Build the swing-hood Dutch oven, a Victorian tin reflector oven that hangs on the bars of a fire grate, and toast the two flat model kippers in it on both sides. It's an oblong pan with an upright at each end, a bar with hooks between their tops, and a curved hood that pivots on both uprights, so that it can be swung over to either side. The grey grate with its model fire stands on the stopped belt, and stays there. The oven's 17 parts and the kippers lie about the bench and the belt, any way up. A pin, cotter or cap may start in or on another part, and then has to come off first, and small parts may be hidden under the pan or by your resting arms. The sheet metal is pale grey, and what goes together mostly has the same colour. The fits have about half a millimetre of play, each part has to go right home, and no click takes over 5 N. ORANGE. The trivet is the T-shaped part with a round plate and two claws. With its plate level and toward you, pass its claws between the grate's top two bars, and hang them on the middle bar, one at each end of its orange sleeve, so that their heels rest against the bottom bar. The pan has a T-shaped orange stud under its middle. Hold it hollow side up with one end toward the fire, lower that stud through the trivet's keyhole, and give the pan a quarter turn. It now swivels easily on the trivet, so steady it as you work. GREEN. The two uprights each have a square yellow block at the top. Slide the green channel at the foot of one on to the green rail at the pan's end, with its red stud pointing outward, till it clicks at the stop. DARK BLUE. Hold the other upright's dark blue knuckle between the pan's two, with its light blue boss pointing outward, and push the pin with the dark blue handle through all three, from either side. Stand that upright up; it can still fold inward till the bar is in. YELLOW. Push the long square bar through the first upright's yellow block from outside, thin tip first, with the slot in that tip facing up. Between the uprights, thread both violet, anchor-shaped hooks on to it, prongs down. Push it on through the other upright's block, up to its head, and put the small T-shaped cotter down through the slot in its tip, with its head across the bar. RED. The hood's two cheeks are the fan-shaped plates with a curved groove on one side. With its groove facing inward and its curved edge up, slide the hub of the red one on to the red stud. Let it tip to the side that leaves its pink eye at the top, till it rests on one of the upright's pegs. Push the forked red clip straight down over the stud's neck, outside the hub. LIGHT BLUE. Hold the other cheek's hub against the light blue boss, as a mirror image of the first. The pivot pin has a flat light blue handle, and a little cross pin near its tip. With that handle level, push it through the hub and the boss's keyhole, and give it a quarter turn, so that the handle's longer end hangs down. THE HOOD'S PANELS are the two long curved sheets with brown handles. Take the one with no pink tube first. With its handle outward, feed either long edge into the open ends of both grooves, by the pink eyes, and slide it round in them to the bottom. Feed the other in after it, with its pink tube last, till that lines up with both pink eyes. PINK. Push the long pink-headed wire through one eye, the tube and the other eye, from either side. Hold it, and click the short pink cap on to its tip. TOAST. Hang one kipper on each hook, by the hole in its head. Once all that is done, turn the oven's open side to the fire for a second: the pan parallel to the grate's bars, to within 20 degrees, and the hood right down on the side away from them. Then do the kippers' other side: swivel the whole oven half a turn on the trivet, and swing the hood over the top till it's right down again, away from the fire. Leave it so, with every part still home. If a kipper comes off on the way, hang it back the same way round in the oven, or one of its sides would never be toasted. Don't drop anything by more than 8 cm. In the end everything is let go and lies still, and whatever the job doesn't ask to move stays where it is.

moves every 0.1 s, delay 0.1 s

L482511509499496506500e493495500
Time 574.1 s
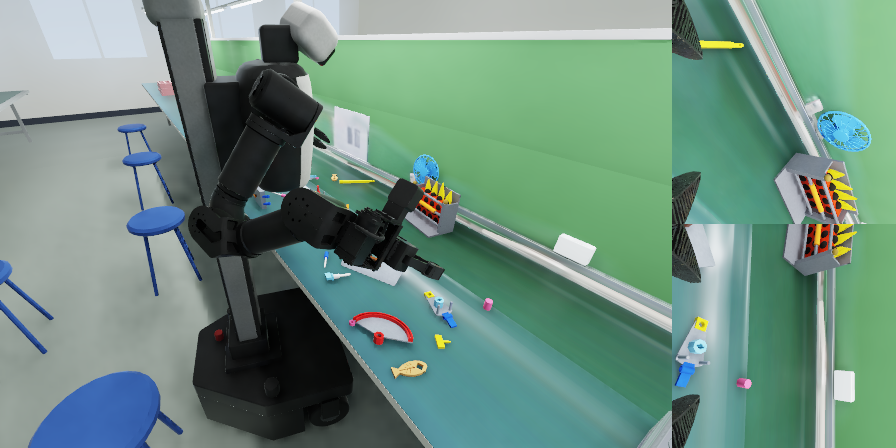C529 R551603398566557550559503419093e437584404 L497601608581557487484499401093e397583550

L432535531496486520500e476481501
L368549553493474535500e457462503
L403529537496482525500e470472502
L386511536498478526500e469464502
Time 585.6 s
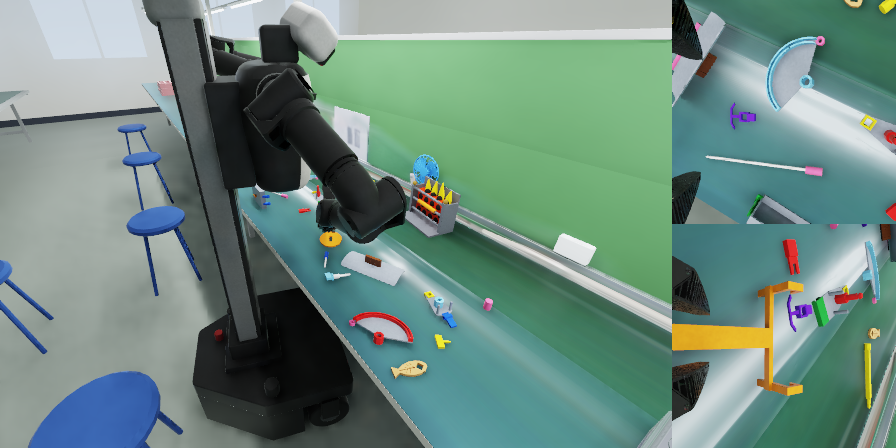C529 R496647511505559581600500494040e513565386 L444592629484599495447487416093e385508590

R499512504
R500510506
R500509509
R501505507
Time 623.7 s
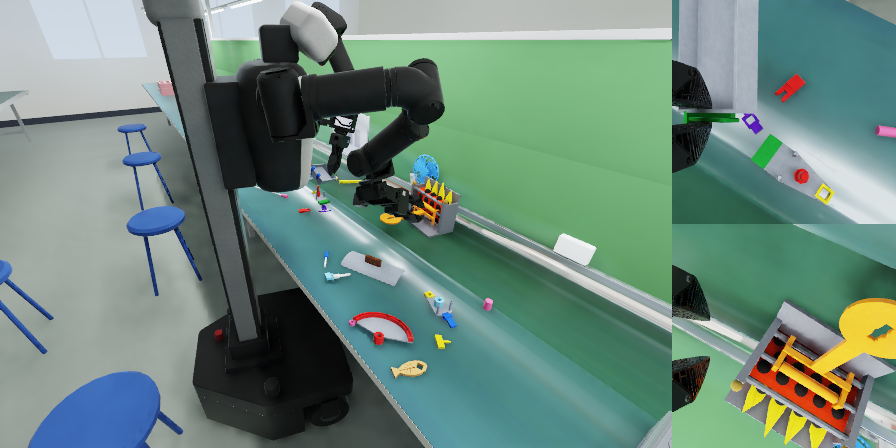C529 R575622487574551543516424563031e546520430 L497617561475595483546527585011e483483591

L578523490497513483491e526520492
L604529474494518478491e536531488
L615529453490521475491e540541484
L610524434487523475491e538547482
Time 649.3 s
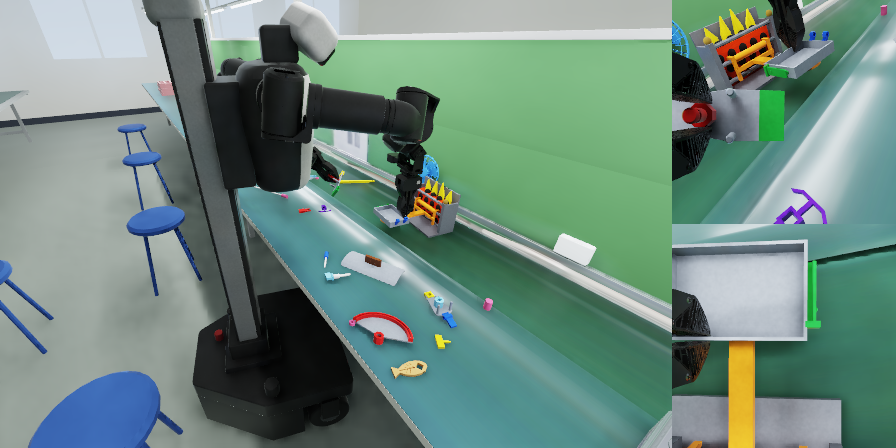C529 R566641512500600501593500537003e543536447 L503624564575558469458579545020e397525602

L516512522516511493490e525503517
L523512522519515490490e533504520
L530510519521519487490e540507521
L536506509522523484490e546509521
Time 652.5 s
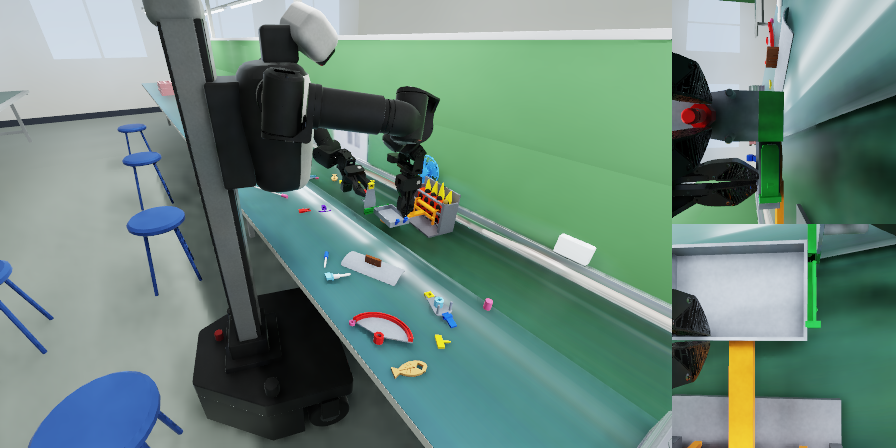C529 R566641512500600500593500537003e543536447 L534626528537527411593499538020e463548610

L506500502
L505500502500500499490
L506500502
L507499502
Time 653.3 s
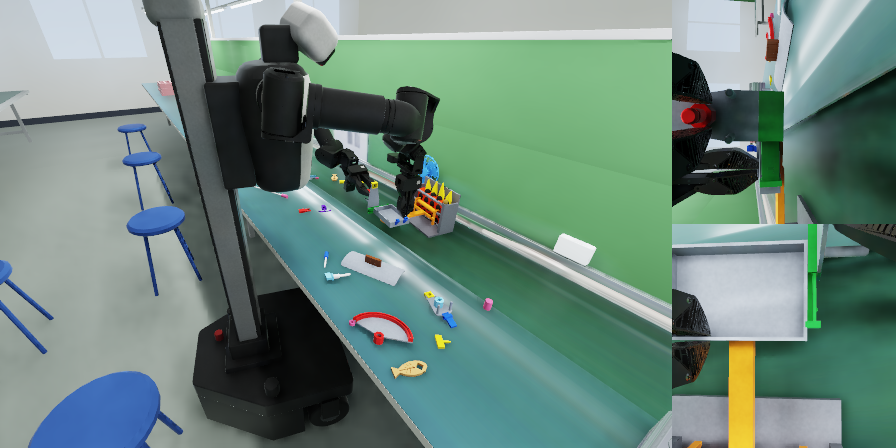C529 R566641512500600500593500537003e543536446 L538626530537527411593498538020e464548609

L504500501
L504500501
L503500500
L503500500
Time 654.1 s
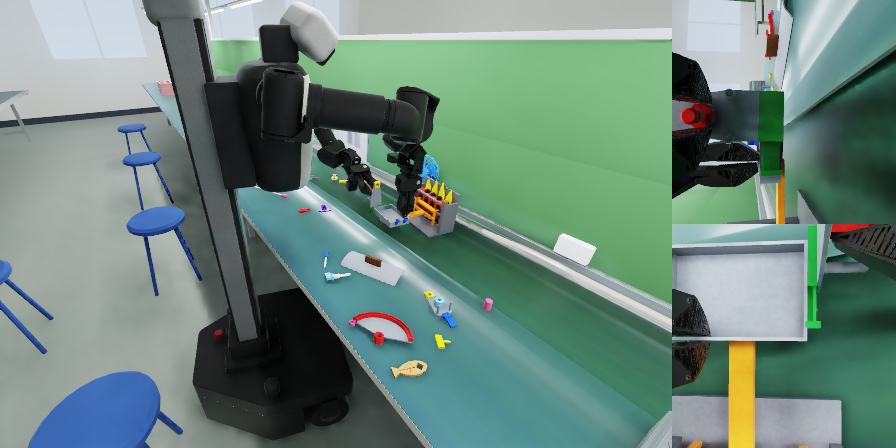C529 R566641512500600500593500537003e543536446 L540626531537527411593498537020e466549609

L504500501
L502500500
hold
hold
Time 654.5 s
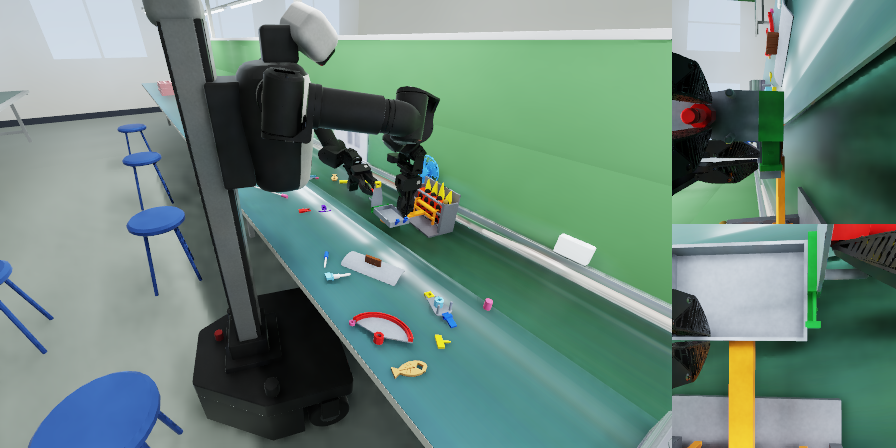C529 R566641512500600500593500537003e543536446 L541626531537527411593498538020e466549608

hold
L503500500
L505500501
L506500502
L505500502
L505500502
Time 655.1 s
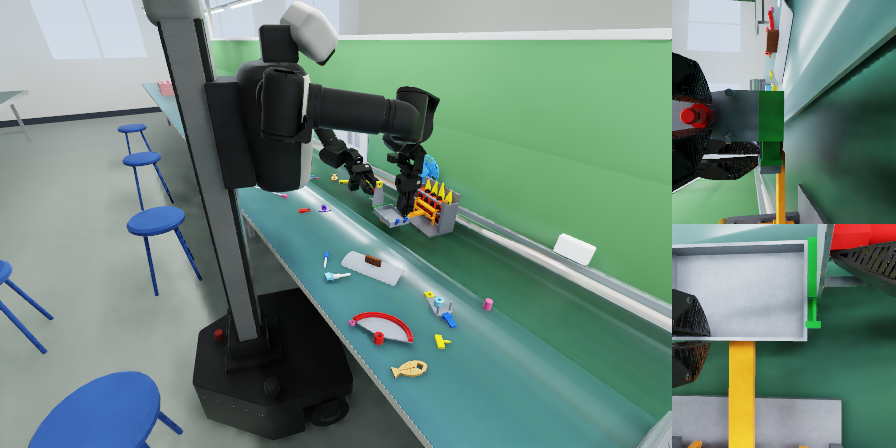C529 R566641512500600500593500537003e543536446 L542626531537526411593498537020e467549608

L505500502
L505500502
L505500502
L506500502
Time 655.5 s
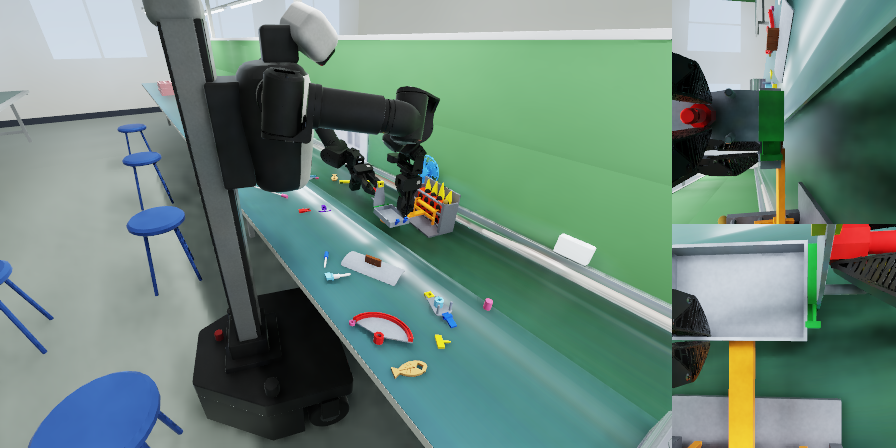C529 R566641512500600500593500537003e543536446 L544626532536526411593498537020e468550607

L505500502
L505500502
L505500502
L505500502
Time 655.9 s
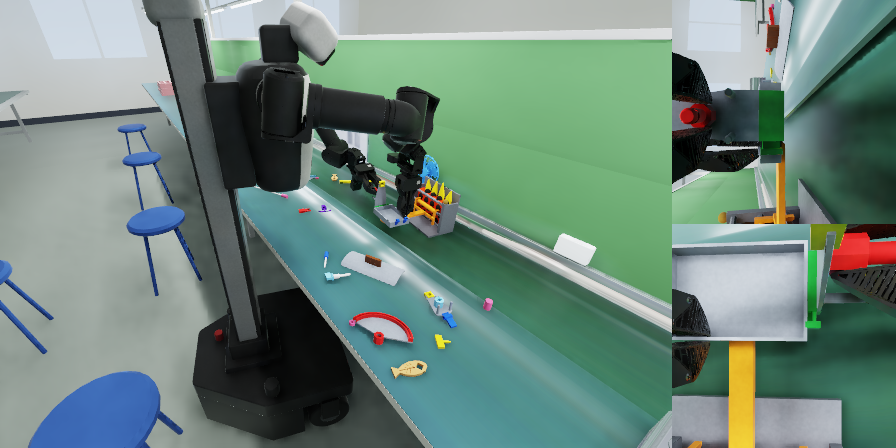C529 R566641512500600500593500537003e543536446 L545625532536526411593498537020e469550607

L505500502
L505500502
L505500502
L504500502
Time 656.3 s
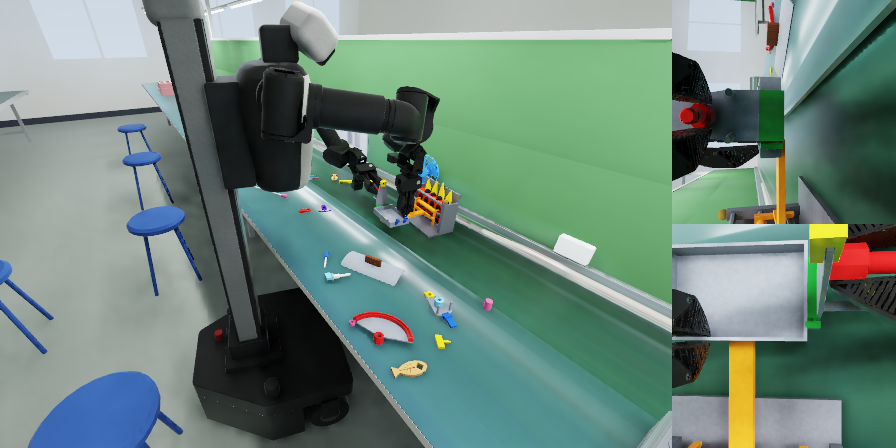C529 R566641512500600500593500537003e543536446 L546625533536526411593498537020e469550607

L503500501
L502500501
hold
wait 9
R500500500500500500514 L501500500500500500514
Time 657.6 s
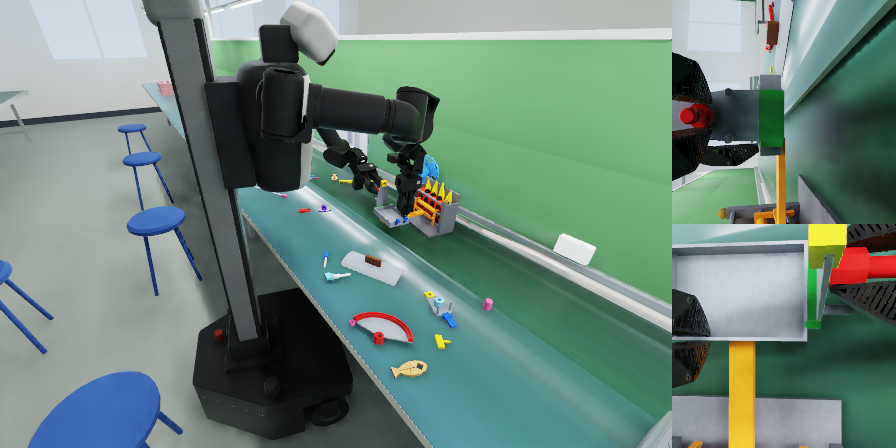C529 R566641512500600500593500537003e543536446 L547625533536526411593498537020e470550607

R500500500500500500508 L500500500500500500508
R500497501500500500505 L497498503500500500505
R499493502 L495497506
R499491503 L494497508
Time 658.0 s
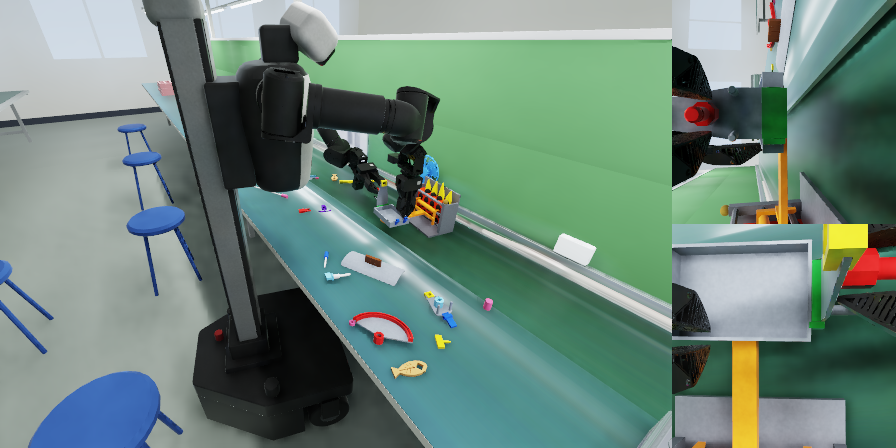C529 R566641511500600500593500537010e543536446 L547625534537526411593498538027e469550607

R499491503 L494497507
R499492503 L494497507
R499492502 L495498506
R499494503e500504497 L495499504
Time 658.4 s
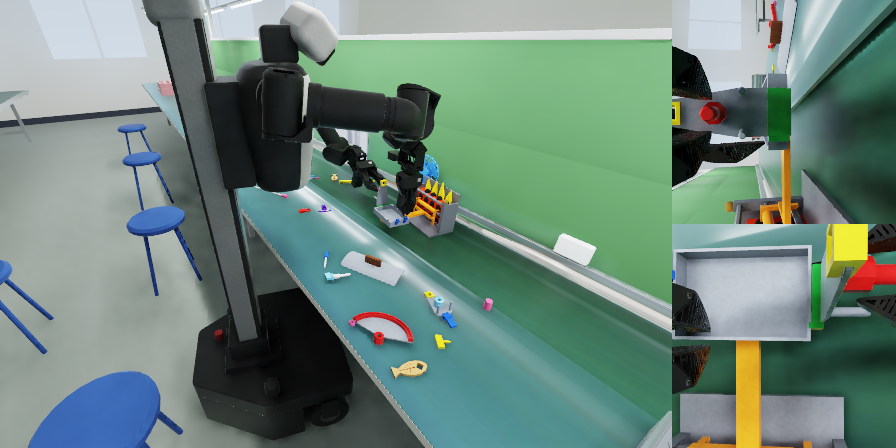C529 R566638512500600500593500537010e544535446 L546623536537526411593498538027e467549608

R499491503e500503497 L495495504
R496490503 L494490506
R497488503 L494488508
R500488503 L494491507
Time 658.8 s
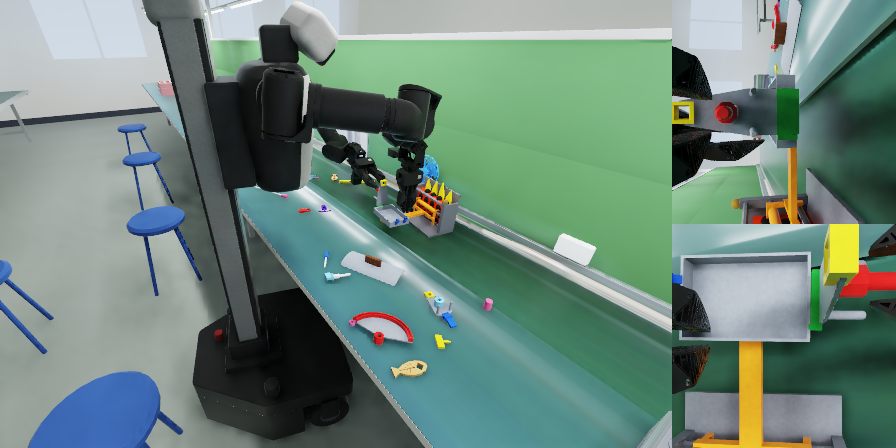C529 R566635511500600500593500537010e544535445 L546620538537526411592498538027e466547609

R499493503 L495496503
R499497502 L496500500
R499499502 L496502500
R499499502 L496502500
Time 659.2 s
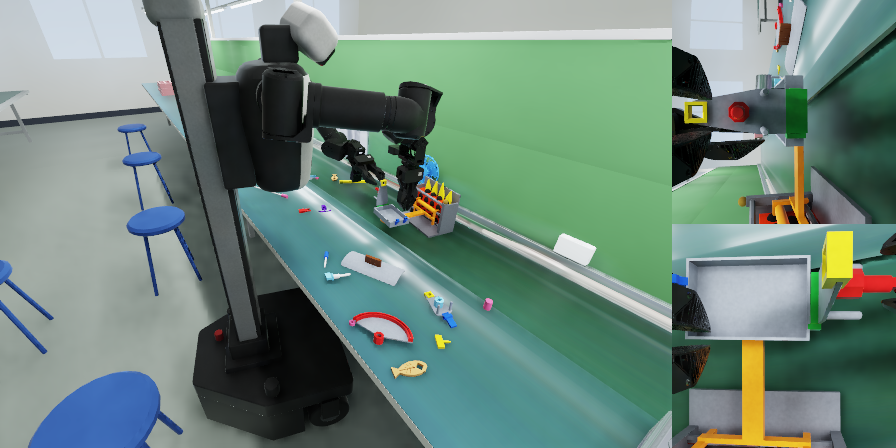C529 R566633512500600500593500537010e544533445 L545618540537526411592498538027e464545610

R499499502 L496502500
R499499502 L496502500
R499499502 L497501500
R499499502
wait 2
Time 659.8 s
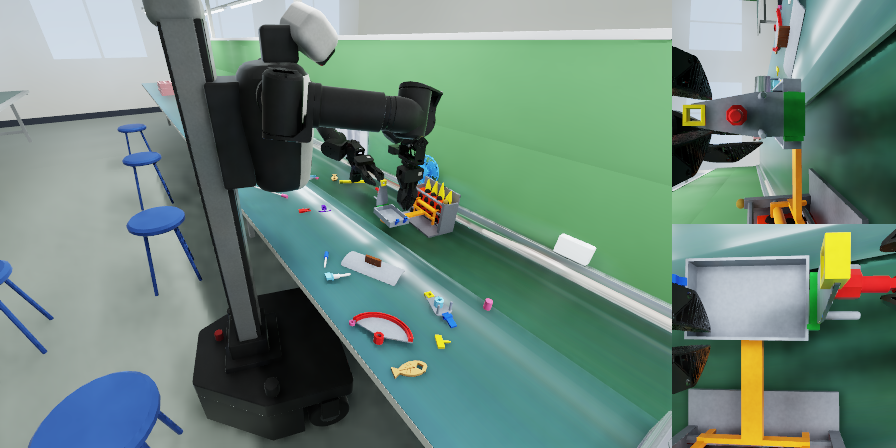C529 R566632512500600500593500537010e544532444 L544618540537526411593498538027e464545611

hold
R508489495e502494493
R526463481e506481477
R541442468e507471464
R536448472e504475469
R516476488e501488486
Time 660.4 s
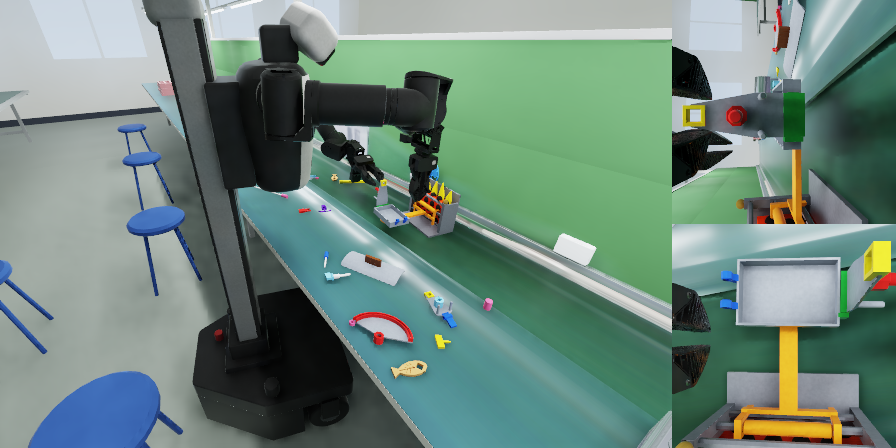C529 R576617504500600500593500537010e546526436 L544618540537526411593498537027e464545611

R502496498
hold
hold
hold
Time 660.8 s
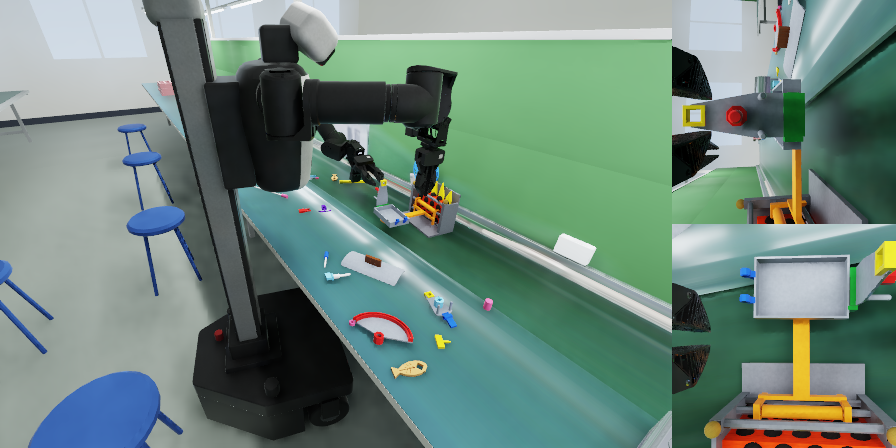C529 R578614502500600500593500537010e546524432 L544618540537526411593498537027e464545611

R502503494e500502496
R507510477499501499500e500507483
R513521453497503499500e498515466
R512531432496503499500e494521452
R508537416495503499500e488524440
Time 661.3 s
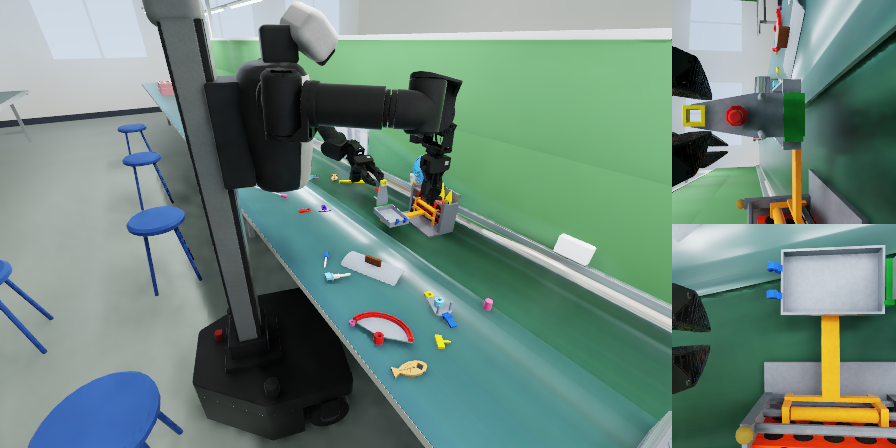C529 R582618490503600498593498536010e545527423 L544618540537526411593498537027e464545611

R500540402493504499500e480524433
R491539396492504499500e472522431
R481534395491503499500e464517433
R473527399491502499500e460510438
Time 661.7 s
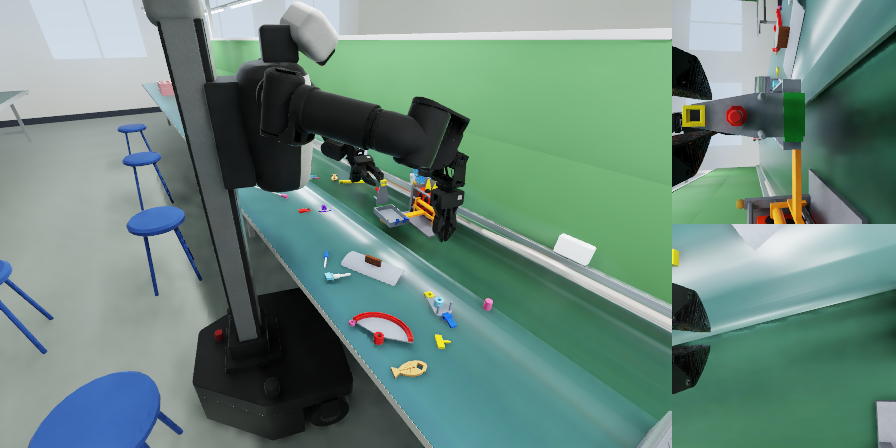C529 R583632450507599488595497532010e536535397 L544618540537526411593498537027e464545611

R469519408491502499500e458504446
R469513423491502500500e462500457
R473508443493501500500e470498470
R482504466496500500500e480497482
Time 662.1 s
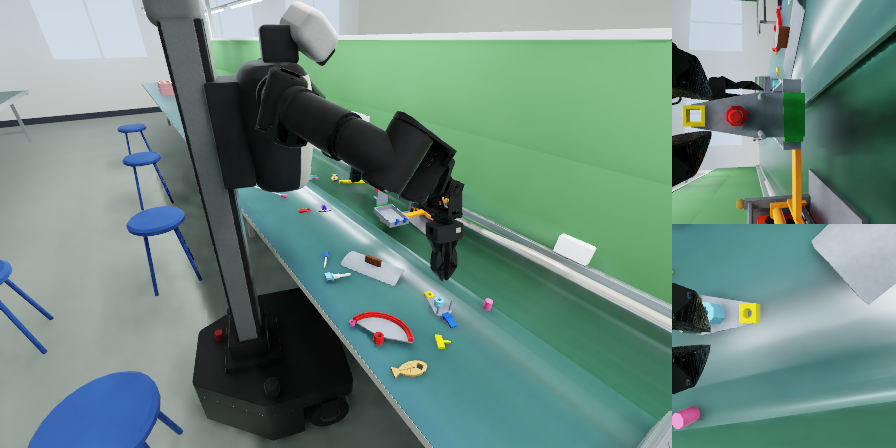C529 R573638416509597476595499530010e522537378 L544618540537526411593498537027e464545611

R491502486e491499492
R497501497
hold
hold
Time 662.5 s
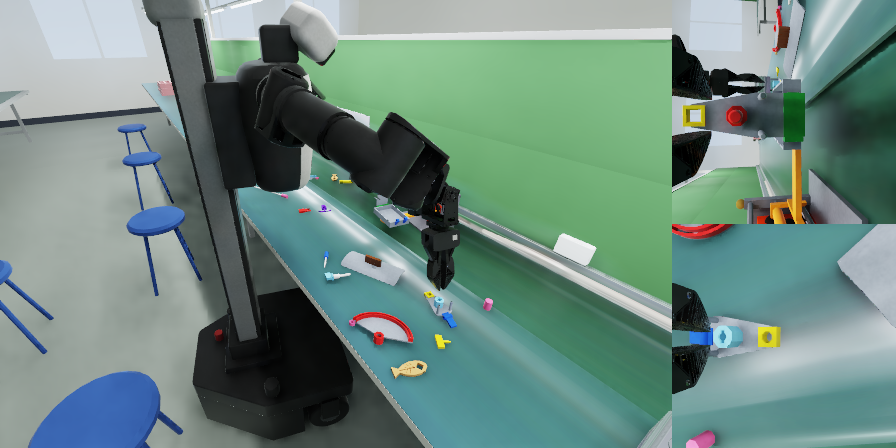C529 R570639410509596473595499530010e517537374 L544618540537526411593498537027e464545611

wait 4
R500506499500500501528
R500512499500500500528
R501513498500500500521
R500514498500500500508
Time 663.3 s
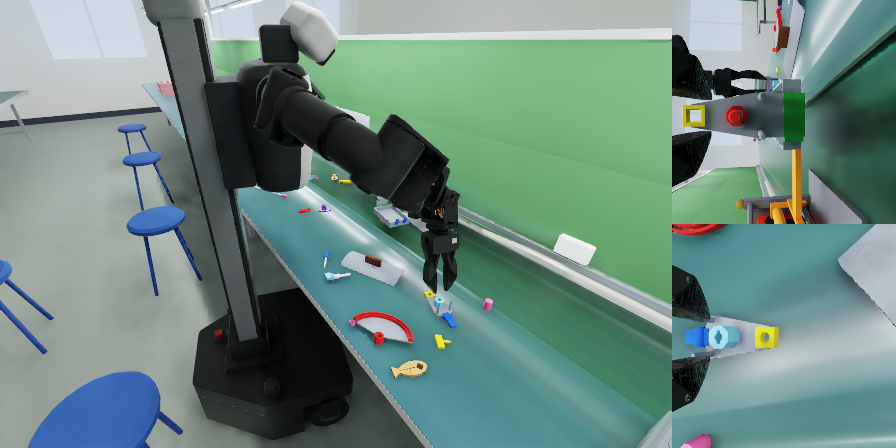C529 R570642410509596474595500531033e518538374 L544618540537526411593498537027e464545611

R501515497
R499515498
R500514497
R501513497
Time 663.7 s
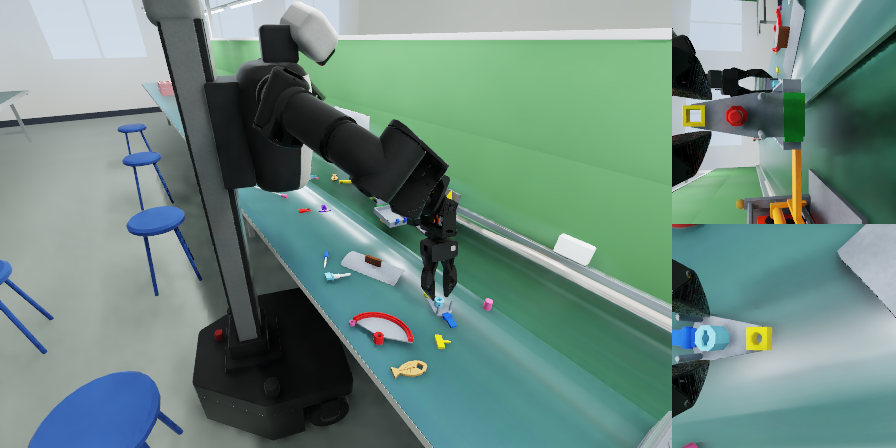C529 R570647409509596474595499531038e518540375 L544618540537526411593498537027e464545611

R501509497
R501506498
R501506498
R501504499499501500473
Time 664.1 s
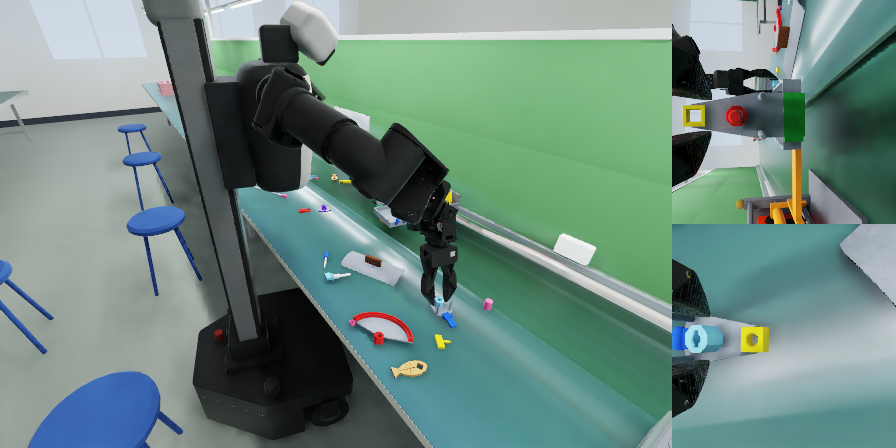C529 R570651408509596474595499531038e519541376 L544618540537526411593498537027e464545611

R500502500499501500473
R500500500500500500480
R500500499500500500489
R500500499500500500488
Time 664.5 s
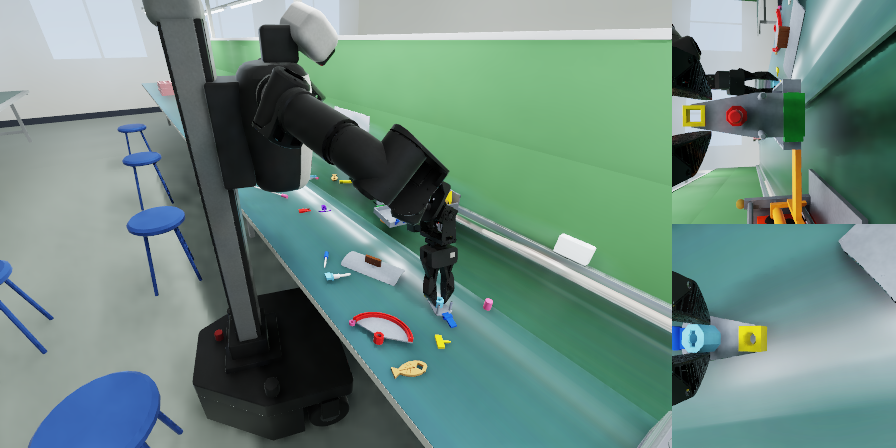C529 R570651408509596473595500530024e519541376 L544618540537526411593498537027e464545611

R501500500500500500488
R501494500
R501488500
R502484500
R502488500
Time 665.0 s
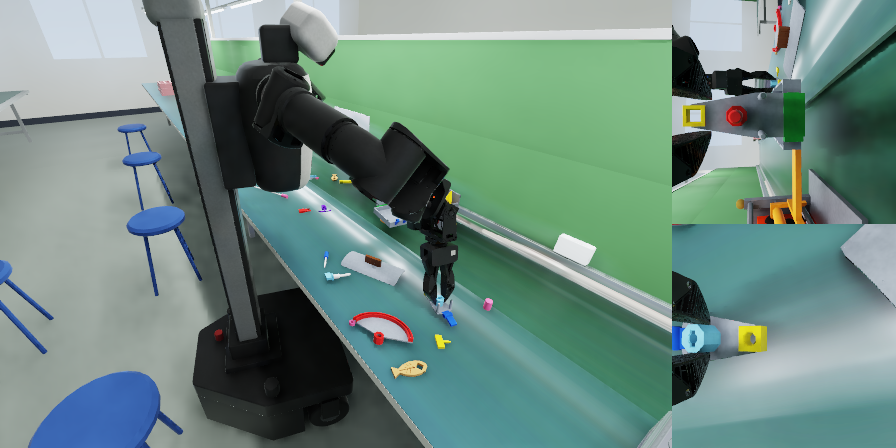C529 R570649408508596473595500530024e518540376 L544618540537526411593498537027e464545611

R501488500
R501486501
R502484501
R502488501
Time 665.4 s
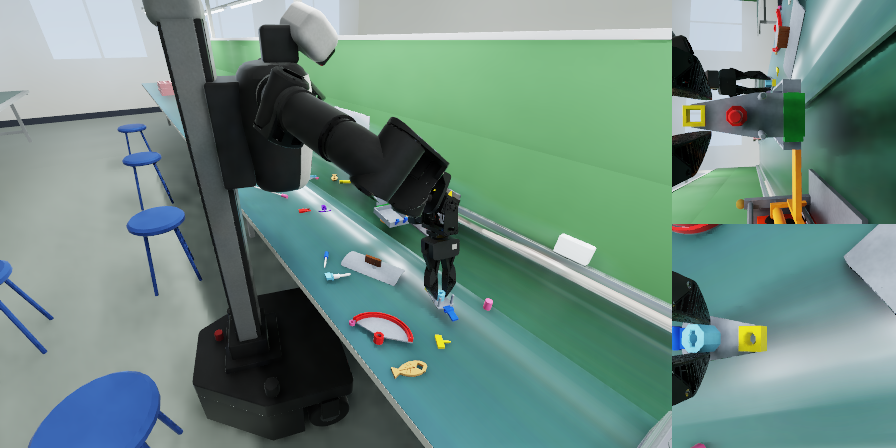C529 R570644408508596473595500530024e518538374 L544618540537526411593498537027e464545611

R502494500
R501497500
R501498500
R501498500
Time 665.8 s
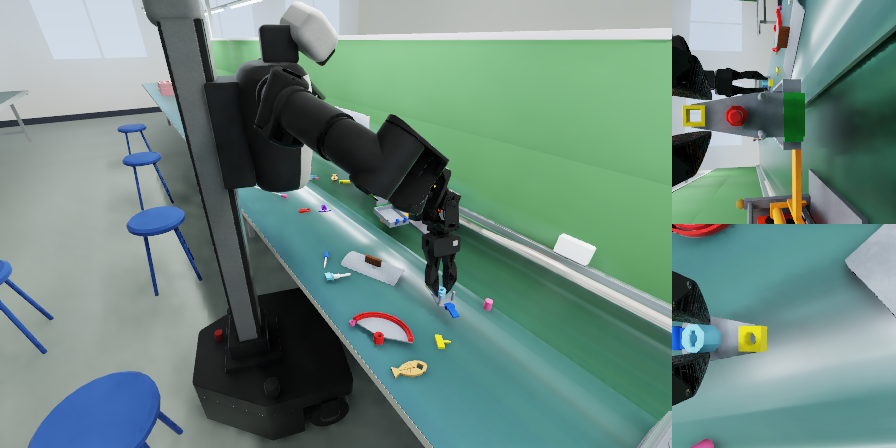C529 R570642408509596473595500530024e517537374 L544618540537526411593498537027e464545611

R502498500
R502499500
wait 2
L502499501500499501500e500499500
L508498504499496503500e499497501
L516497509498492506500e498494503
L521496513498488508500e496491504
L523494516497485511500e493488505
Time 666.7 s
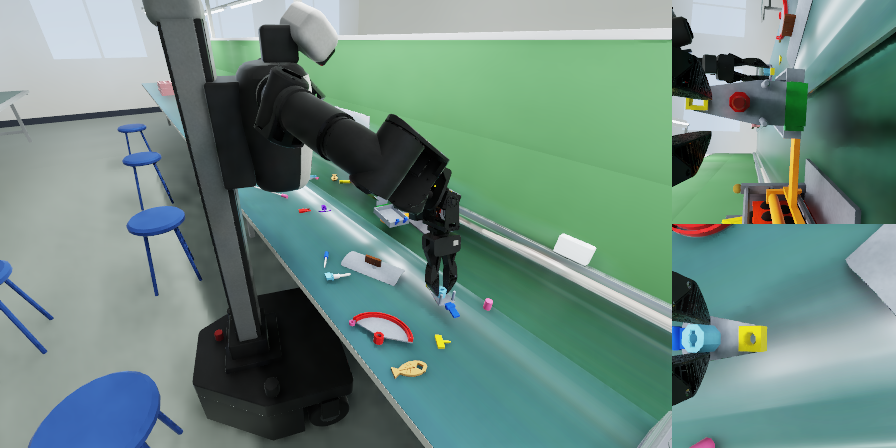C529 R570642408509596473595500530024e517537374 L549618542542527414589505545027e463543611

L521494517495484514500e492486506
L518495516494483517500e491485506
L511497512493483520500e489484506
L502496506492485522500e487484506
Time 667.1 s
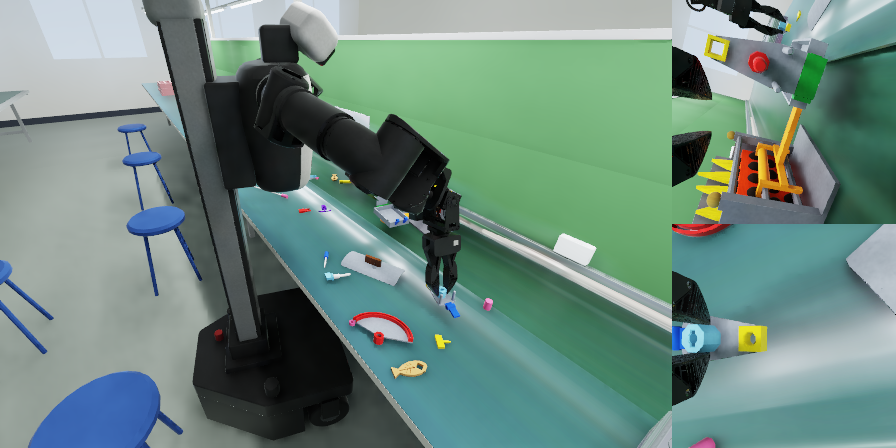C529 R570641408509596473595500530024e517537374 L557617549556533424571528564027e460538614

L492496498491487523500e486484506
L482494490489489524500e485485505
L471492480488493525500e485487504
L464488471488496524500e484488504
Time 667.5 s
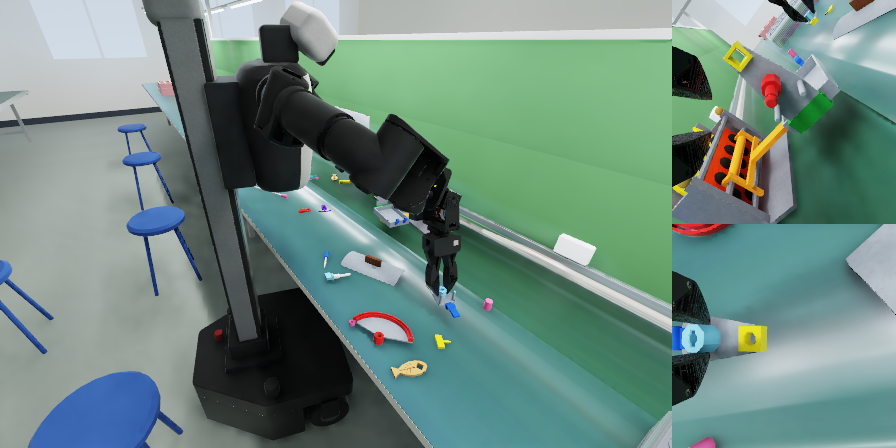C529 R570641408509596473595500530024e517537374 L552616548555543429543559569027e454532616

L458482464488499523500e484490503
L452478460488503522500e485492502
L451473459488505519500e486494502
L452471461489506516500e487495501
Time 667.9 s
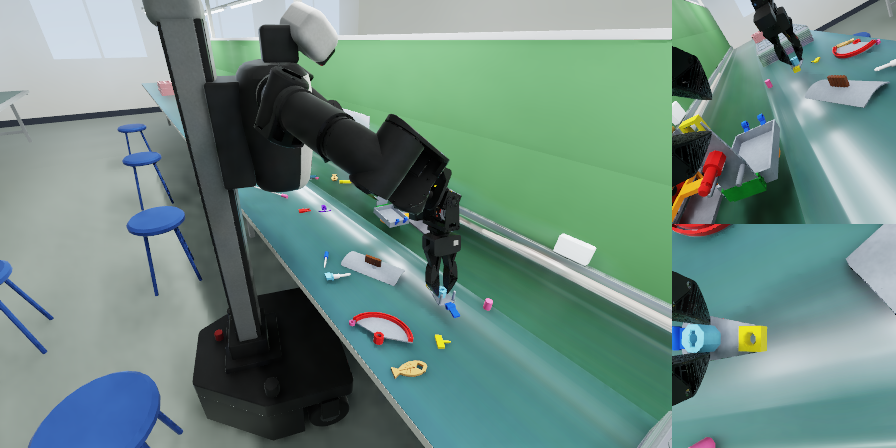C529 R570641408509596473595500530024e517537374 L534609533540547421518580557027e448528617

L455472466490507514500e489496501
L462474473492506511500e491497500
L472480480495505508500e493498500
L483488488497503504500e496500500
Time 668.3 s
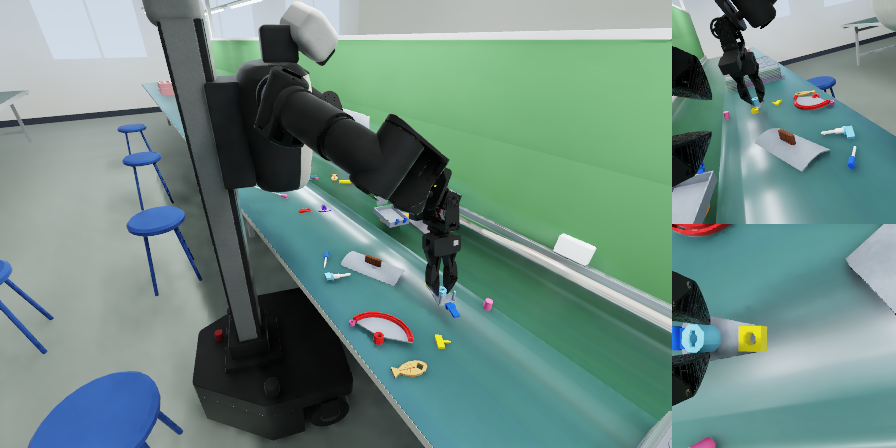C529 R570641408509596473595500530024e517537374 L516598520524542412506589544027e444526617

L494495496e498500500
L498499499
hold
hold
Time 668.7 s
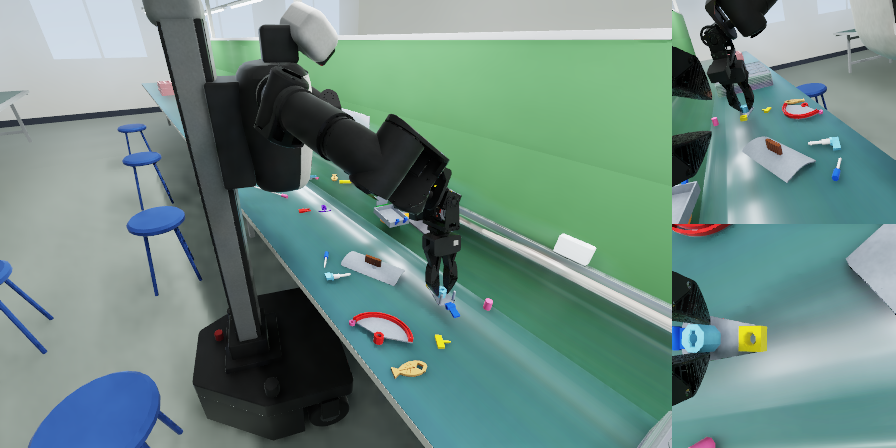C529 R570641408509596473595500530024e517537374 L513596518521541411505590543027e443526617

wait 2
L500501500500500502500e504500500
L499506497498499506500e510500500
L497514493497498511500e518501499
L493521489495498518500e526504498
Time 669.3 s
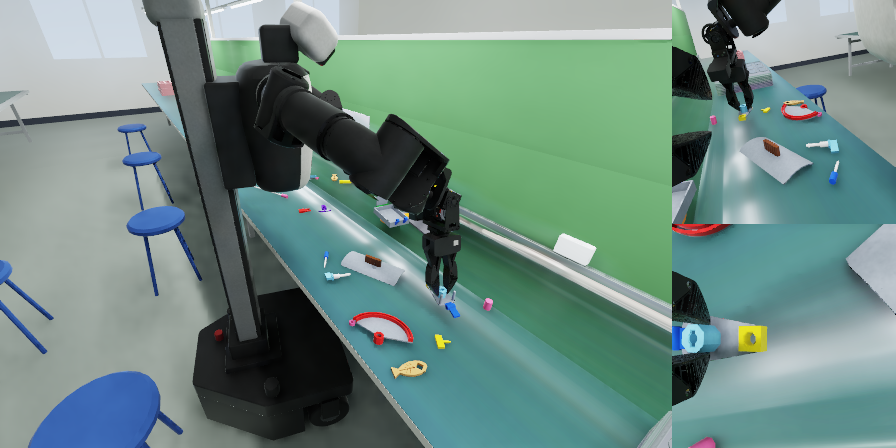C529 R570641408509596473595500530024e517537374 L513597517520540411499591541027e446526617

L492527486495497522500e533507496
L491533482495496525500e537511493
L489539478494495528500e540517490
L486545474495494530500e542523486
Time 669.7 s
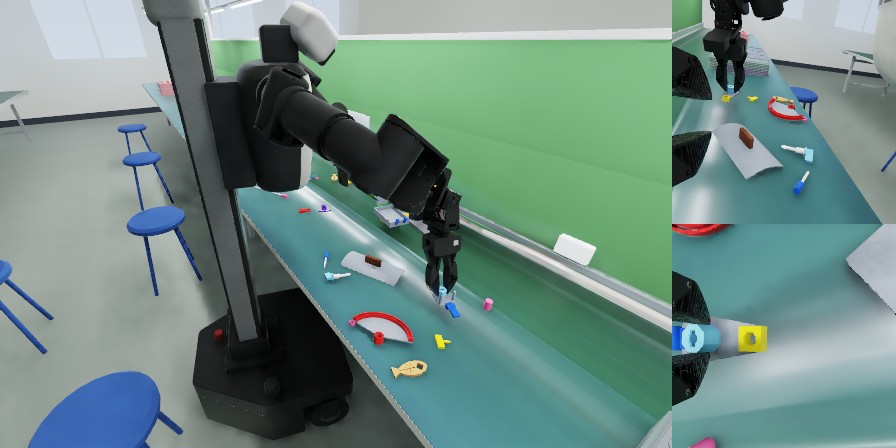C529 R570641408509596473595500530024e517537374 L511607511513538408467589532027e458530615

L484548470496494531500e541528482
L481549466496495531500e539534477
L479550463497495530500e534538474
L476548461498495528500e529540471
